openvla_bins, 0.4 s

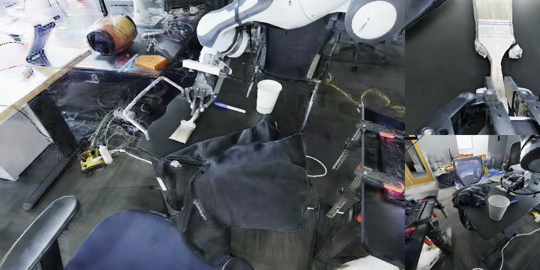R -25 -84 849, -27 95 15, -91 -30 29, 19. Camera 547, -2 -72 -69

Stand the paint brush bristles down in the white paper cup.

130 119 121 133 129 126 1
